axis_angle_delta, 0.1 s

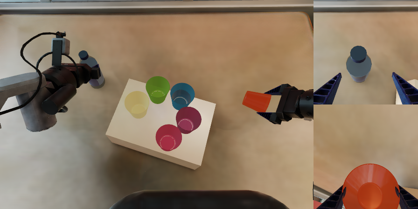R 458 -403 79, 36 36 -86, -89 41 -20, 78. L 552 239 214, 77 -12 -62, -9 -99 8, 88. Camera 147 3 850, 38 -1 -93, -2 -100 0

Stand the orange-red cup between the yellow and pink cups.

right position: 0.0 0.0 0.0; rotation: -0.33 -0.84 -0.44 0.1; gripper: 3.7
left position: -0.5 1.8 -3.6; rotation: 0.68 0.10 -0.73 6.9; gripper: 8.9
